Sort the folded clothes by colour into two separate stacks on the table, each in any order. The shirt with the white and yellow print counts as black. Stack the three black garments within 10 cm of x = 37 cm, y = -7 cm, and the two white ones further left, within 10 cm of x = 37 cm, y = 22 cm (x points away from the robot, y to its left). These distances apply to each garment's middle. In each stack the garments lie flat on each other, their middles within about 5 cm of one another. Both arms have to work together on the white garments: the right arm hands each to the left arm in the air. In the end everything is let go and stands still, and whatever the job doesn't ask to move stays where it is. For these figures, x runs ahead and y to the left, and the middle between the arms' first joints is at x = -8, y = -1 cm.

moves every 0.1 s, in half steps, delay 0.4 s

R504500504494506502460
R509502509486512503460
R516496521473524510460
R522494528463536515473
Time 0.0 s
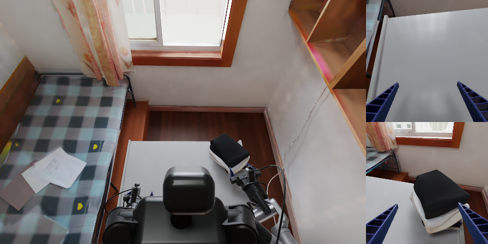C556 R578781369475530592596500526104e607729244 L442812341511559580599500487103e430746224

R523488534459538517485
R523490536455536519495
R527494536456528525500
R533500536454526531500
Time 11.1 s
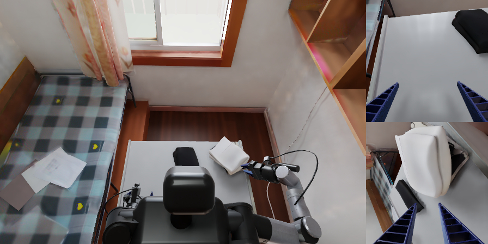C556 R592803374451570552552571453039e617733279 L442812341511559580599500487103e430746224

R507496508
R500494506
R500496504
R500496504
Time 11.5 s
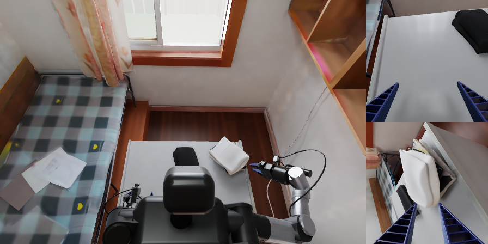C556 R604803376450565557553575460039e615737283 L442812341511559580599500487103e430746224

R500496504
R500496504
hold
hold
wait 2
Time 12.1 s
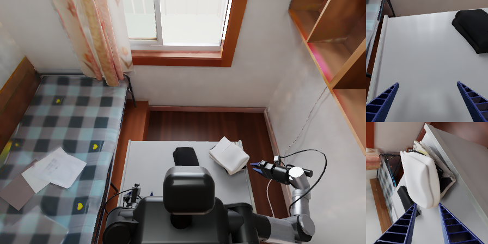C556 R605803377450565558552576461039e615738284 L442812341511559580599500487103e430746224

R493510509
R483520519
R472534528
R468540534500502500500
R472534530
R478528522
R485520517
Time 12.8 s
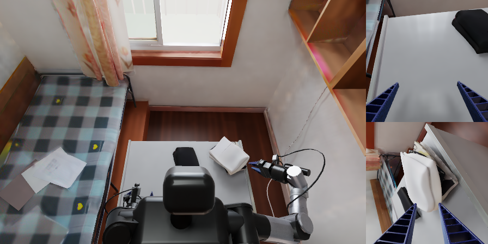C556 R603805380450564558552576461039e614739286 L442812341511559580599500487103e430746224

R487518513
R492512507500500500460
R496506502500500500460
R500502500500500498474
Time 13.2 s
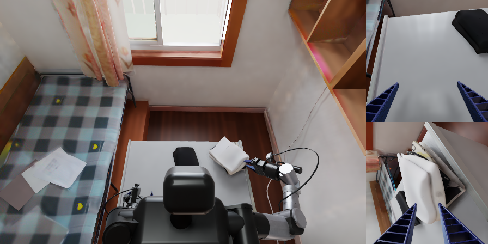C556 R597812386451564559551576460039e611743291 L442812341511559580599500487103e430746224

R500502500500500498485
R500502498500500500490
R500504496500500500491
R500504496500500500491
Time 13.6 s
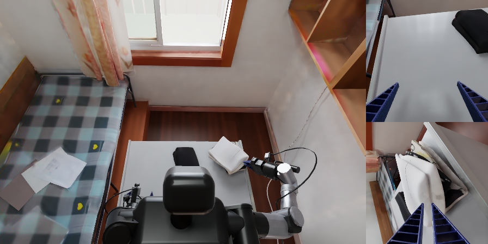C556 R597813387451564559551576460013e610744292 L442812341511559580599500487103e430746224

hold
R498488500
R498474500
R498450504
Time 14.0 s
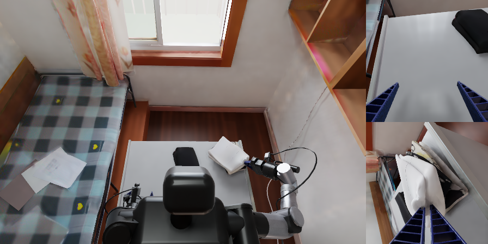C556 R597813387451564559551576460009e610744292 L442812341511559580599500487103e430746224

R496436506
R497448508
R498466506
R500484502
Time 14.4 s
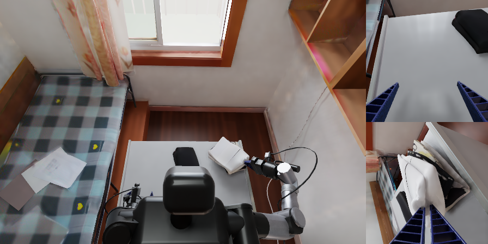C556 R596810387451564559551576460009e611743291 L442812341511559580599500487103e430746224

R500490502
R498496502
R500494504
R500494504
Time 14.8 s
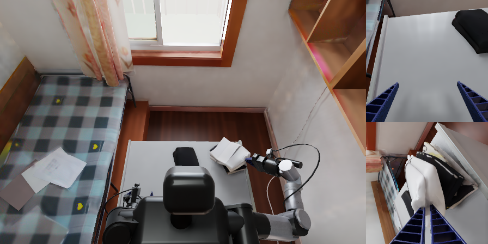C556 R596802387451564559552576460009e613739289 L442812341511559580599500487103e430746224

R500496504
R500496504
R500496502
hold
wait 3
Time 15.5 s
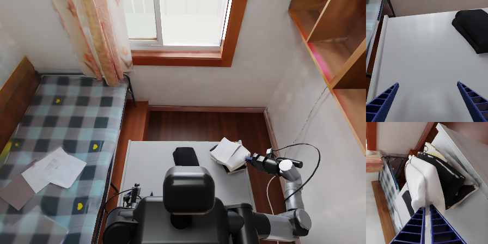C556 R596801387451564559551576460009e613739289 L442812341511559580599500487103e430746224

R492484505500500502491
R485468511500502504491
R466432523501506510491
R452408532503508514491
R436394535503508514491
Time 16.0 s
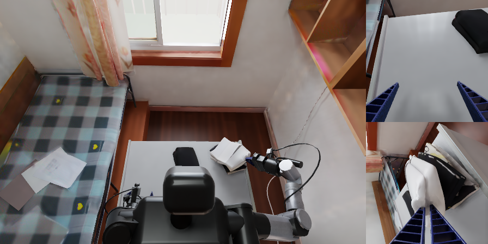C556 R595800388451564559551576460009e614738289 L442812341511559580599500487103e430746224

R428396533501510514491
R404416527499508510491 Le486498501
R387436522495508508491 Le486498501
R368464510490506505491 L505490512501498490484
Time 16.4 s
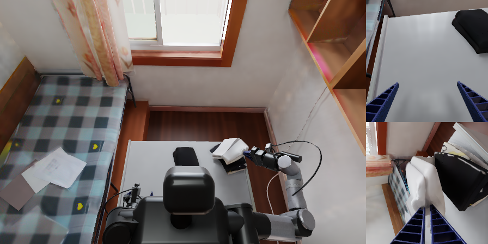C556 R588786393449560562542580457009e616734288 L442812341511559580599500487103e430746224

R364484506488506501491 L508484521500496478484
R359502496486506499491 L507468540501492462490
R359506496488506497491 L508458554500490450500
R357506496490504497491 L509448566500488442500
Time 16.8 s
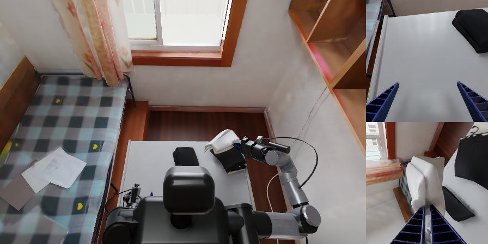C556 R569770399451558565531581451009e618728291 L442811341511559580599498487100e427746224

R355504497494506498491 L509450568498488440500
R359504498498508500491 L509450570496488440500
R359504496498508500491 L507450570494486440500
R361504498502510500491 L507450570492484440500
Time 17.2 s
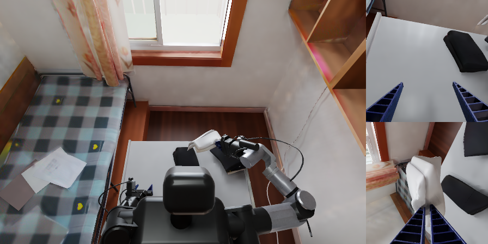C556 R543771399456566562527575440009e615726304 L446804350525553581594466493088e418749231

R360504500506512502491 L509450570490484441500
R361508496508514503491 L509452568488482443500
R365508498510514503491 L509452568488480445500
R385508496510512501491 L508460558488482453500
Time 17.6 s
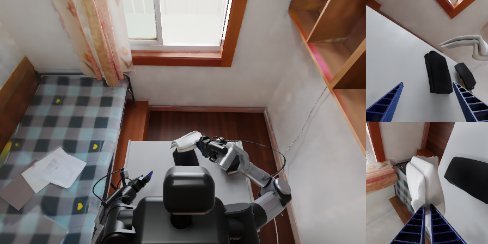C556 R516773399462568563522573435009e599740320 L449793363539541582569428504088e407753243

R404506497508510501491 L506466550491484461500
R432506499506508502491 L503476536494488472500
R450504500506506502491 L502484526495492480500
R478502502 L497496514495496490500
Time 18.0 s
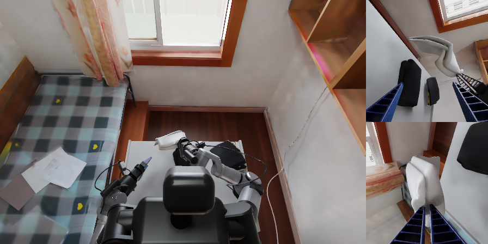C556 R489775400468563571514577438009e574751329 L452783377544531585532407517088e409761252

R490498499 L496502506
L496506500
R498496502 L496504500
R498496502 L496504500
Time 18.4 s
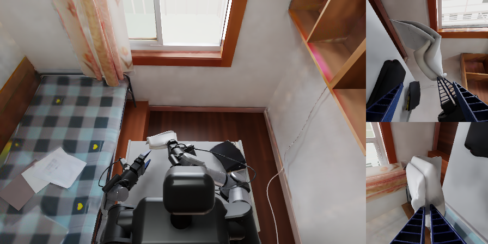C556 R476776399471559575509580441009e560755330 L453778383543525587512403522088e414766258

R498496502 L496504500
L498504500
hold
hold
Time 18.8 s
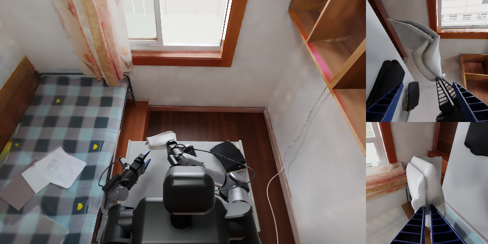C556 R476776399472559575509580441009e559755330 L453778383543525587511403523088e414766258

hold
L507502516
L516502531
L530502554
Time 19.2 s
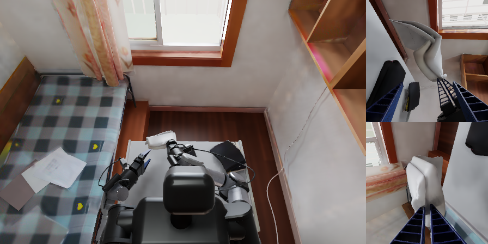C556 R476776399472559576509580441009e559755330 L452778383543526587512403523088e414767260

L537506569
L537508571
L535512564
L525510546
L518506533e498500532
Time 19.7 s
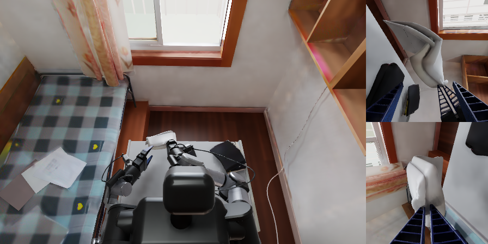C556 R475776399472559576509580441009e559755330 L456779391542526587512404523088e416769266

L509504515500500500460e491498517
L504502506500500500460
L500500500500500500460
L500504498500500500460
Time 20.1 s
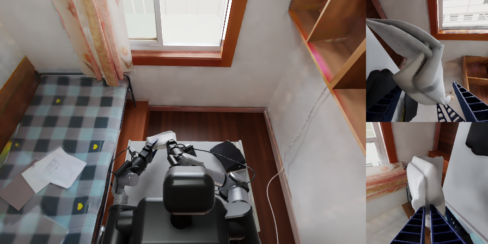C556 R475776399472559576509580441009e559755330 L462781404543526587511403524088e421773278

R500496502 L500508496498500500460
R500496502 L500508496498500500460
R502496502 L500508498498500500460
R502496502 L500508498498500502460
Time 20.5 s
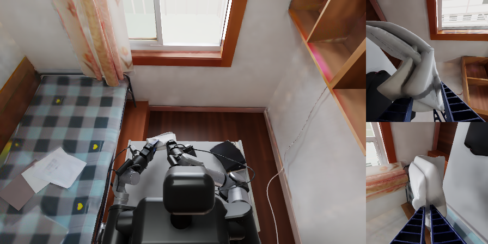C556 R475776399472559575510580441010e559755330 L463780405543525587511403522043e420772280

R500496502 L500508498
R500496502 L500508498
L500508496
L500508496
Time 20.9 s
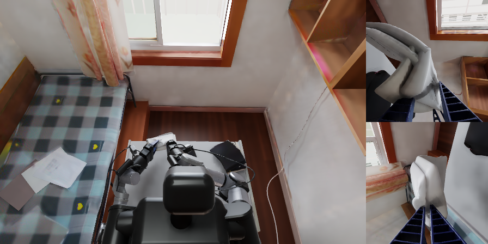C556 R475776399472559575510580441010e559755330 L463780405543525587511403522040e420772280

L500508496
L500508496
L500510496
L498510496
